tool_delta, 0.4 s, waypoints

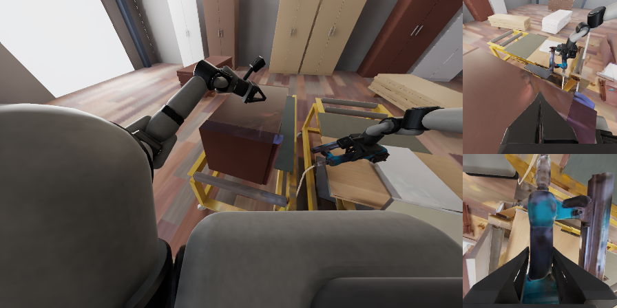R 536 447 401, -1 100 2, -7 -2 100, 39. L 124 228 530, 87 47 15, 17 -1 -99, 0. Base. Camera 667, -2 72 69, 100 2 0

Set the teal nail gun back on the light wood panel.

R498487531500500511461 L500500500 B500500500
